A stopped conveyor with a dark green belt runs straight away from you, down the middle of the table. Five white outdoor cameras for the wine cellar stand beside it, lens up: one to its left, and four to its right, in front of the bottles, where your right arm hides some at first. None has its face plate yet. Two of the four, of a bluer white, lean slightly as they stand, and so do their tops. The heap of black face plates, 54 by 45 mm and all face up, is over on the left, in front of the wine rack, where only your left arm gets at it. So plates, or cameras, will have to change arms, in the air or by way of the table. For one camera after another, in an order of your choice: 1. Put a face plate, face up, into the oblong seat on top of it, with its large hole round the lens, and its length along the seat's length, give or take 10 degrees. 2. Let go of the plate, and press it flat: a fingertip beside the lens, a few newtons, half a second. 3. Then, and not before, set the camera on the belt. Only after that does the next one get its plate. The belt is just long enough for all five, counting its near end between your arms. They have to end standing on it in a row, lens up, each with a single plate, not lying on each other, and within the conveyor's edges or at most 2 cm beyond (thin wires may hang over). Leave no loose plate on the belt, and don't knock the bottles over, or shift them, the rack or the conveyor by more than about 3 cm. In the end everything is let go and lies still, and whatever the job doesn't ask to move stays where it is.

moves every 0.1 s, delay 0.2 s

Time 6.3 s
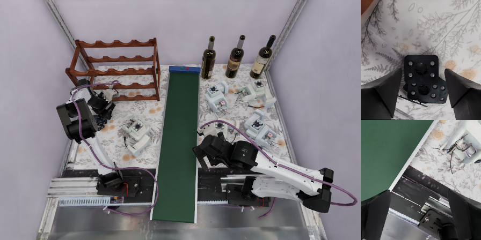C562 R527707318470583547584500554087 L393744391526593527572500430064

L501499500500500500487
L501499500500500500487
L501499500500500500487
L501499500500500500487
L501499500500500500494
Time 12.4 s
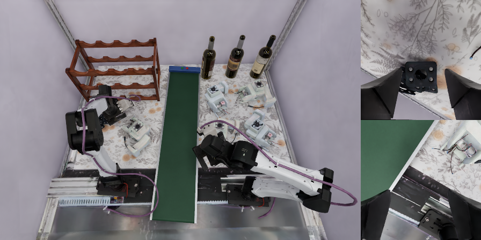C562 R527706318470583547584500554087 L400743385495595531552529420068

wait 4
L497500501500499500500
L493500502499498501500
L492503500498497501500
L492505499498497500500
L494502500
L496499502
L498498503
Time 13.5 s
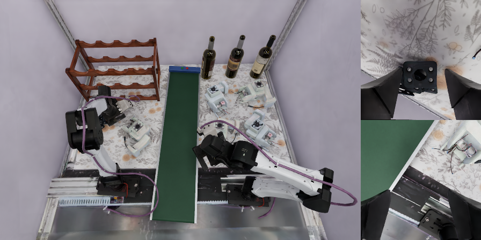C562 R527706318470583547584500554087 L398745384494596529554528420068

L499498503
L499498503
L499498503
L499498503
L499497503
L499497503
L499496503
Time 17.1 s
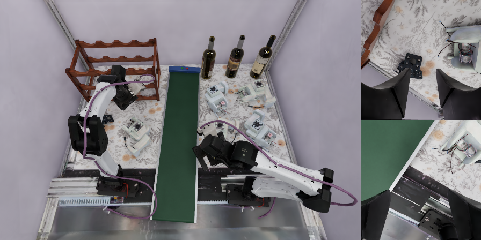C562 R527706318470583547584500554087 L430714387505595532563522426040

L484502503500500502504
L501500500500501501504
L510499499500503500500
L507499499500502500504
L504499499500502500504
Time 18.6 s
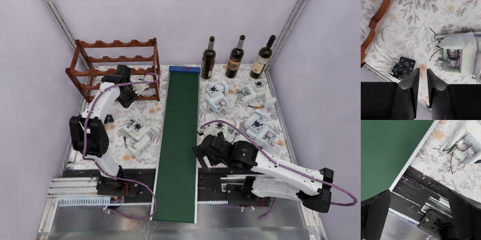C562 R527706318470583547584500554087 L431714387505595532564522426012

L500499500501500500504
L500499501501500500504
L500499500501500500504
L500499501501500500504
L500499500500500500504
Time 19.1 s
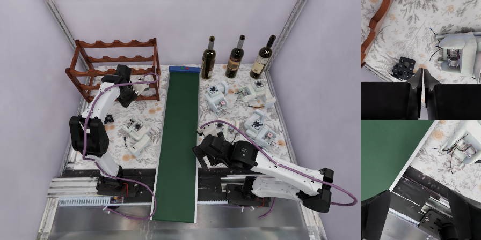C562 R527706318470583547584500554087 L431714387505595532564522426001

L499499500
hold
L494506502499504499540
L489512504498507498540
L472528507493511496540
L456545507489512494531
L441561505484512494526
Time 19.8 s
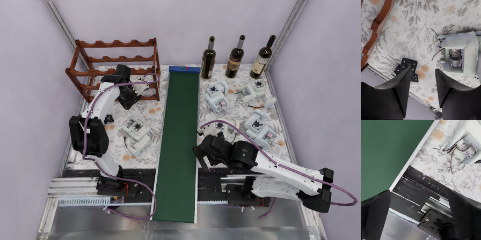C562 R527706318470583547584500554087 L429714388506594532560522423042

L437570502481513494515
L446564499484512493500
L455554500488510493500
L472537501494507494500
L484527501498504495500
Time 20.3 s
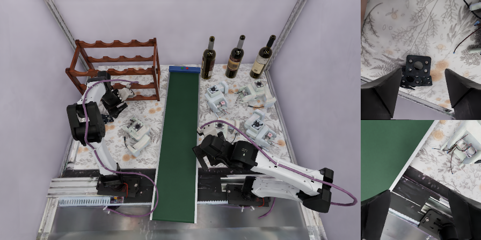C562 R527706318470583547584500554087 L404738387512599511555503417068

L494520499499503496500
L499519495498501495500
L501519491496500495500
L501517490495500495500
L502515491495500495500
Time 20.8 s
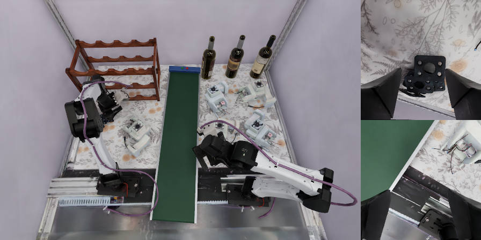C562 R527706318470583547584500554087 L399742389512599512552504415068

L502514491495500495500
L502514491495500495500
L503514491495499495500
L502513491495499495500
L503509492496500496500
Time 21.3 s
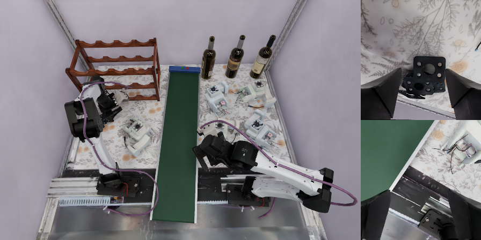C562 R527706318470583547584500554087 L398744388514598511552502415068

L503503495498500498500
L502500497
L502499498
L501498499
L501498499
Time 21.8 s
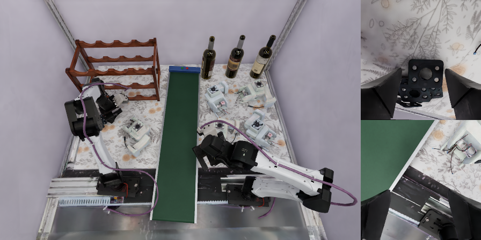C562 R527706318470583547584500554087 L399746387517598508553498415068

L500498499
L500498499
L501498499
L500498500
L500498500
L500498500
L500498501
L500498501
L500498501501500500494
L499498501501500500494
L499498501500500500487
L500498501500500500487
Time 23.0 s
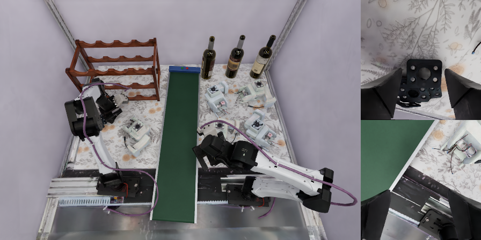C562 R527706318470583547584500554087 L399746386517598508553498415063

L500498501500500500487
L500498502501500500487
L499498502501500500487
L499498502501500500494
L500498502501500500494
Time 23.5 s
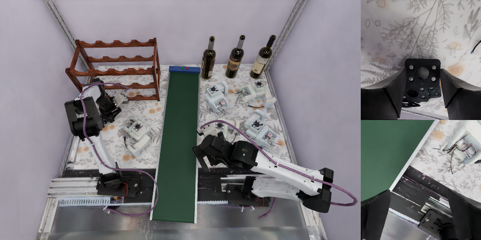C562 R527706318470583547584500554087 L399746386517598507553497415051

L500498502501500500494
L500498502501500500504
L500498502
L500498502
L500498502
L500499502
L500499502
L500499502
L500499502
L500499502
L500499502
L500499502
L499499502
L500483501
L501468500501499500500
L516450495501497498500
L531439489500496496500
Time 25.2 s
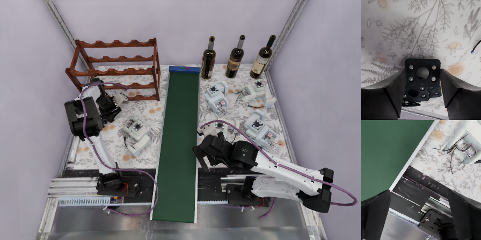C562 R527706318470583547584500554087 L399744387517598509553498415051

L548438478499494493500
L560440473499493490500
L567450469499490488500
L569457470499487487500
L577472481502486485500
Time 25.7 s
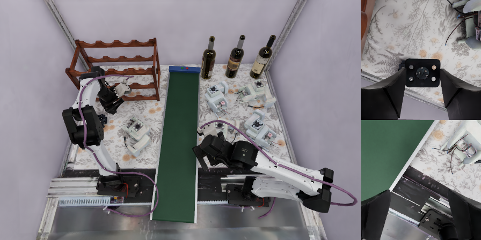C562 R527706318470583547584500554087 L414718385521596518554504416051

L583486490504485483500
L587508496504485483500
L587521504506484483500
L585528505507483483500
L584528505509482483500
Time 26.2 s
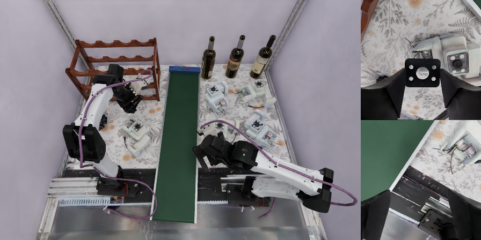C562 R527706318470583547584500554087 L446709378535590528562501421051

L582524501511482484500
L581521498512481485500
L578520491513481485500
L576521486512481485500
L565527483510483487500
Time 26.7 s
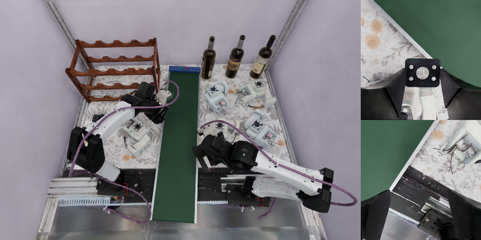C562 R527706318470583547584500554087 L479719369546581537568495427051

L556530483509486490500
L534534494507488493500
L516539502504491497500
L500538511502491500500
L494533511501492502500
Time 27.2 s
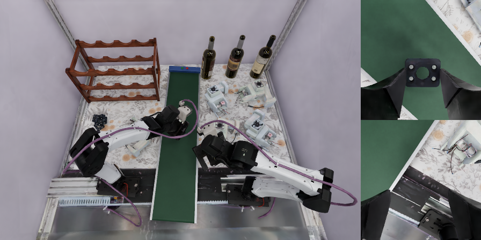C562 R527706318470583547584500554087 L499729356552574543570492429051

L495523511502493501500
L496517511502494501500
L495516510502494501500
L494516509501494502500
L494517508501494502500
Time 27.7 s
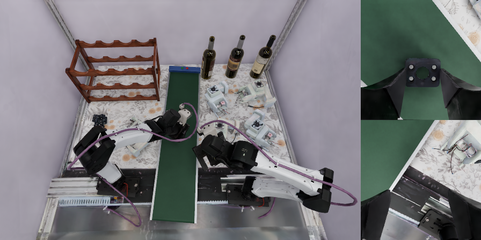C562 R527706318470583547584500554087 L499733357551574544571492430051

L493517508501494502500
L494515507500494502500
L496508506501496501500
L500500505
L501497503
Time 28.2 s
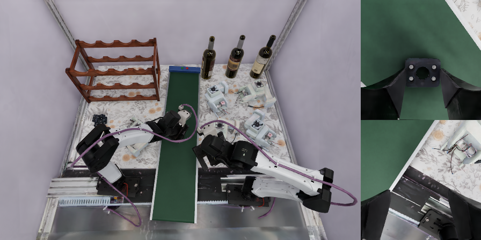C562 R527706318470583547584500554087 L497738358547575546574494433051

hold
hold
L499500498
hold
hold
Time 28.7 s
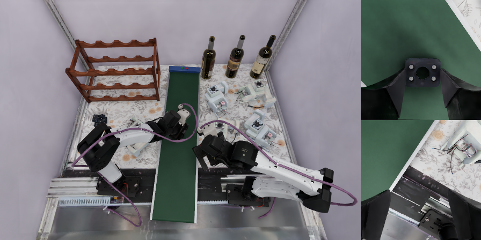C562 R527706318470583547584500554087 L498738359547574548575495434051

hold
hold
L500502499
L500504499
L500504499499500500518
L501503500500500500518
L502501501500500500515
L502501501
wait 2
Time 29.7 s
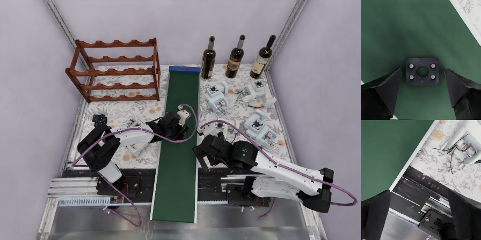C562 R527706318470583547584500554087 L497738359547574547575495434068

hold
L502487500500501499500
L502472500
L493462509501502499507
L485452519501502499507
L466456535502501499505
L450468541501501501500
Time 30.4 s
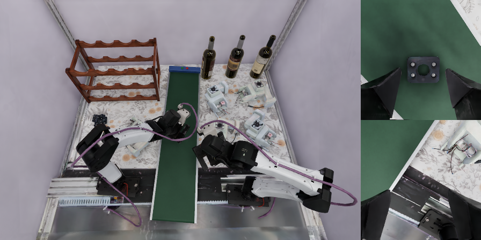C562 R527706318470583547584500554087 L495733362546575548576495436075

L436480539500502503500
L431485535499502504500
L431485529498504504500
L432485526498504503500
L430484520498505503500
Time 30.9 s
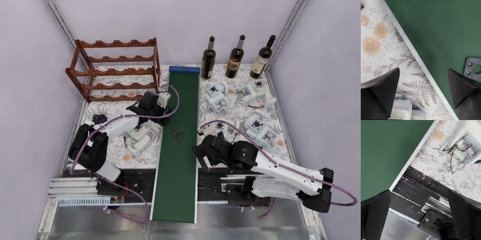C562 R527706318470583547584500554087 L469728380538577552583496445075

L428487514497504503500
L426489507497504503500
L426490502496504502500
R491503508501497500481 L426490494496505502500
R481505517501495501481 L427489490496505501500
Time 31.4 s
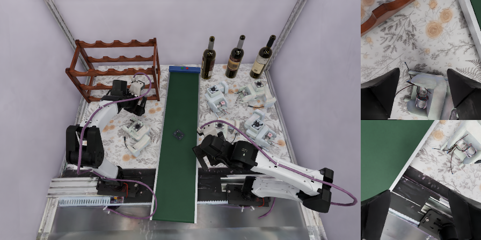C562 R527706318470583547584500554087 L435724389530579554588499453075

R465506533502491502487 L429488483497505501500
R452505545503487504500 L430488478497504500500
R444507556504484505500 L433488472497504500500
R440508562505482506500 L434488470497503500500
R443512566504482506500 L445491471498503499500
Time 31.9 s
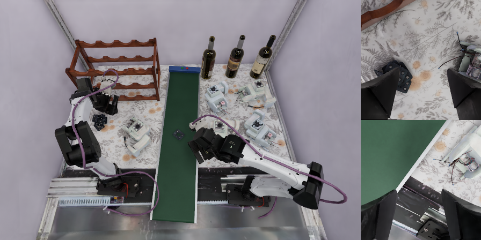C562 R520711326470584545582498557069 L404721386522581554592501461075

R447514567504482505500 L454493473499503499500
R453513563504484505500 L475503480499504497500
R459512557504486505500 L489510487500504497500
R469511539503489504500 L506518499500505496500
R477511524503492504500 L516524507501506496500
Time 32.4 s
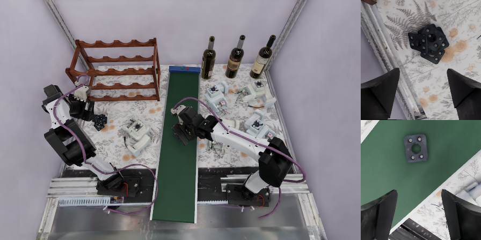C562 R504721350465585540573499568069 L379720376515583553595504468075

R486509509502494503500 L519524507500506495500
R491506501501496503500 L519520506499505494500
R494504499500497502500 L516509505500505495500
R496505498500497501500 L514503504501504496500
R498506497 L513502501501503496500
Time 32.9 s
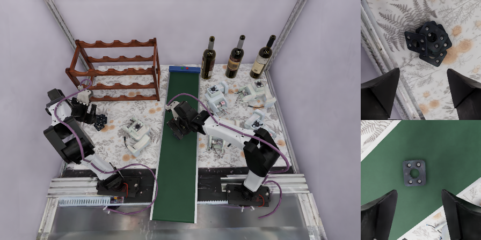C562 R498725357461583539569499572069 L379728376517584552594502466075

R498506497 L514502501500503495500
R499506497 L514501500500503495500
R499506497 L514500500500503495500
R499505498 L513500500500503495500
R499503499 L511501499500502496500
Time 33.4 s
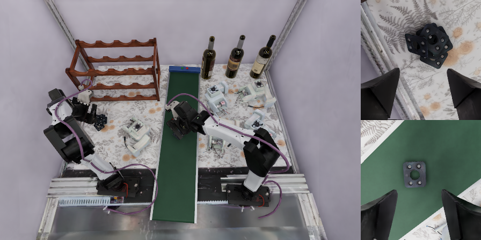C562 R498725357460583539569499573069 L380728377517583552594503465075

R499502500 L508501497499501497500
L505501496
L502500497
hold
hold
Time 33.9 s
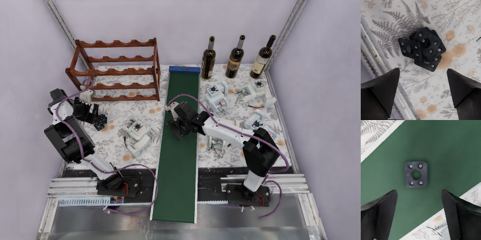C562 R497726357459583538568499574069 L383728377521583552593499463075

hold
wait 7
R494504500500499501500 L500500501497506503494
R487509501501498502500 L501500502494512506494
R483520503501497502500 L505505509488523510495
R480529504501497502500 L507510516483532514500
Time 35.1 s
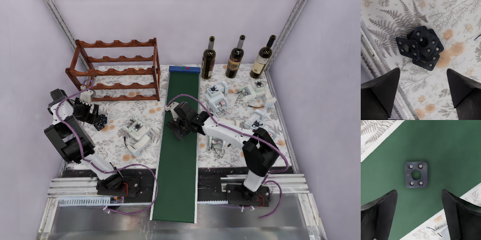C562 R497727357459583538568499574069 L384728377523584550592498461070

R484529503 L510516522482537517500
R488525503501498501500 L512519521482537519500
R493514504501499501500 L507521516487530517500
R495506505 L501522514492523515500
R496501503 L494526502494513510500
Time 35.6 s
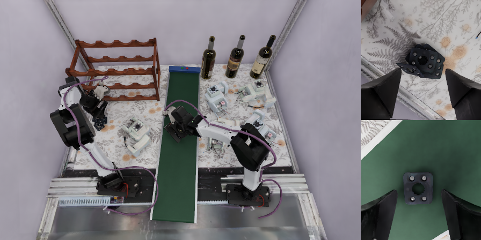C562 R494739359460584536567500575069 L390733388525593526570501429070

R497500502 L489528495495506506500
R498500501 L490524492496503504500
L493523492496503503500
L493518494497502503500
L492513497498502503500
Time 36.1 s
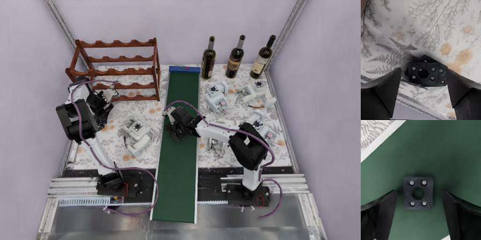C562 R493739359459583537566500575069 L392739388523596519563500422070

L492510497499502503500
L492509497498502503500
L492509497498502503500
L492508497498502503500
L493508497498502503500
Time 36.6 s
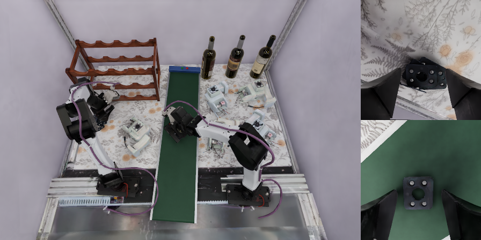C562 R493739359459583537566499575069 L392741387523596518562500422070

L494505497
L496503498
hold
hold
hold
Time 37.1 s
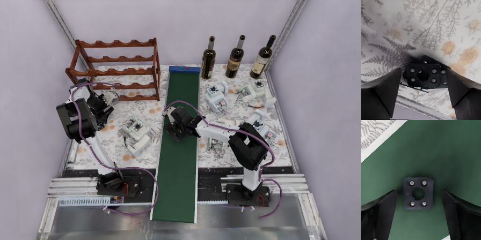C562 R493739359459583537566499575069 L389743386520597516561500421070

hold
L501499499498499498500
L501498498495499497500
L500499499495499497500
L499497502496499497500
L499495502
L500493502
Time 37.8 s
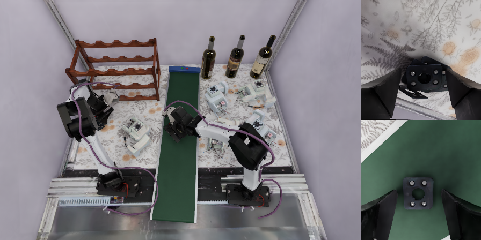C562 R493739359459583537566499575069 L389745386522597512561496421070

L500492501
L501492502
L500492502
L501493503
L501495502
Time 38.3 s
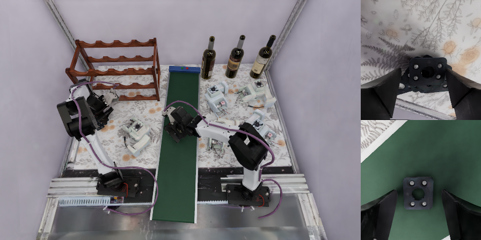C562 R493739359459583537566499575069 L389745386522597511561494421070

L502497501
L502499500
L502499500
hold
hold
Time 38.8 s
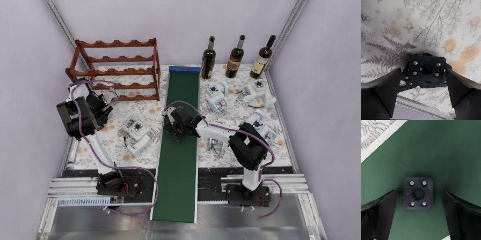C562 R493739359459583537566499575069 L389744386523597511561494421069

hold
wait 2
R499502501 L507501501500504500500
R499504501499501500500 L514502502500509499500
R499504501499501500494 L515502502500510499500
R499504500499501500494 L514503502499509499500
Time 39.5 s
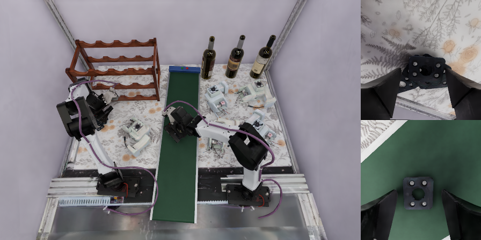C562 R493739359459583537566499575069 L389744386523597511561494421069

R499504501500501500487 L512503501499507499494
R501503501500501499487 L509503500499505500494
R502503500499501499487 L506503500499504500487
R503504499499501498487 L506503500499504500487
R503503499499501498487 L506503500499504500487
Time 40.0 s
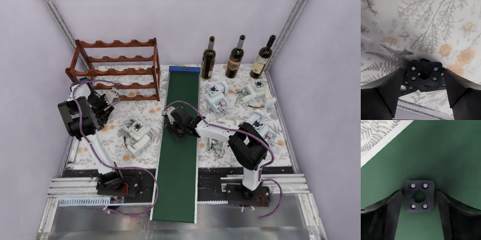C562 R492739360457582537565500576051 L391744387525596510557494418062

R503503498499501498487 L506503500499504500487
R503503498498501498487 L505503500499503500487
R503504498498501498494 L503503499499502500487
R503503498498501498494 L501503498499501500494
R503503498498501498494 L500503498499500500494
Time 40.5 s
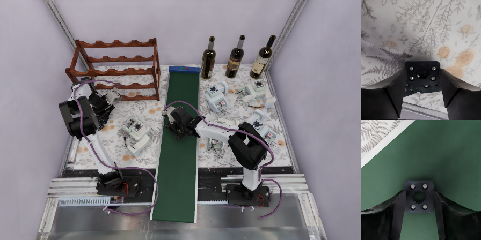C562 R492739360457582537565500576043 L393744387525596509554494416051

R503488497499500498504 L500502498499500500494
R503474496499499498500 L500502498499500500504
R518458495499496499500 L500502498
R530442496500494500500 L500502498
R548432492502489503500 L501489496499499500500
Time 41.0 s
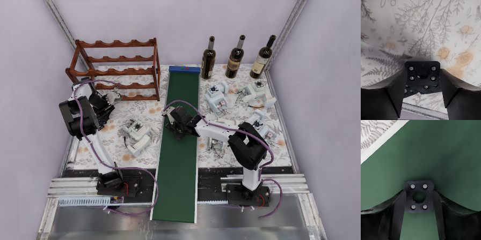C562 R494739358461586534565500576043 L393744387525596509554494416051

R560427488503485505500 L502476494499498500500
R568433487504478506500 L516460491499495499500
R572448482503473505500 L528445493501492500500
R573461489503468504500 L548438489504490500500
R572467495505465505500 L562435483505488500500
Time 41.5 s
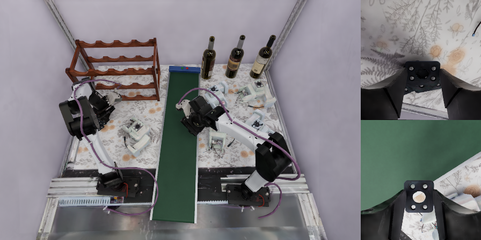C562 R515720357458585531559500581043 L395742384527596504554489417051

R571477498504464505500 L569440475506486500500
R568481501505463506500 L571449468503484498500
R557482503506467507500 L571460469504482498500
R547487502506472507500 L571466472505480497500
R524491499505478506500 L572475471506479497500
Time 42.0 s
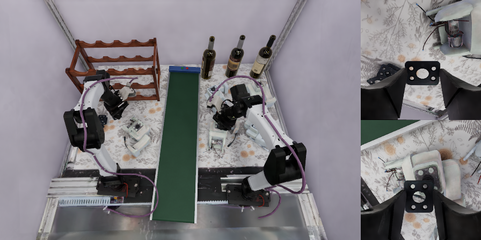C562 R552713359451586515534502594043 L423721377526596511559493420051

R507491499505483506500 L572479473508478498500
R490491499505488506500 L570485473510477498500
R483492500505492506500 L568489473511476498500
R484490501505494506500 L566494471512475497500
R484489501505495506500 L565496471513475495500
